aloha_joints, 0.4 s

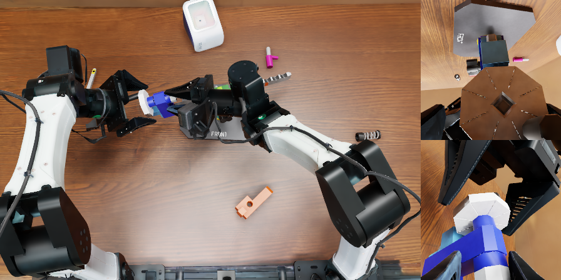R joints 30 113 67 25 -46 -71, 380 121 174, 19 95 -24, 60 8 80, 38. L joints 9 100 78 -56 49 -98, 372 178 175, 25 -72 -65, 97 23 11, 77. Camera 49 44 896, 31 -1 -95, -2 -100 0
[0.159, 1.743, 1.366, -0.981, 0.850, -1.716, 0.79, 0.531, 1.968, 1.163, 0.439, -0.800, -1.233, 0.39]

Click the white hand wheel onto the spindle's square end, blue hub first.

[0.157, 1.758, 1.381, -0.992, 0.846, -1.719, 0.79, 0.528, 1.968, 1.161, 0.439, -0.802, -1.230, 0.38]
